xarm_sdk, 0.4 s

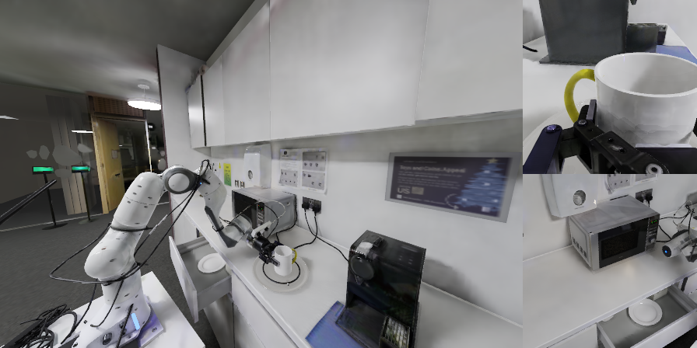R 506 -425 65, -2 -99 -15, -100 2 -1, 82. Camera -68 -763 562, 76 63 -14, 64 -77 -1
arm.set_servo_cartesian([505.8, -425.3, 65.4, -177.6, -81.6, -93.4])
arm.set_gripper_position(797)

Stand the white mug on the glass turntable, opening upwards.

arm.set_servo_cartesian([505.6, -425.2, 65.0, -177.6, -81.6, -93.4])
arm.set_gripper_position(850)
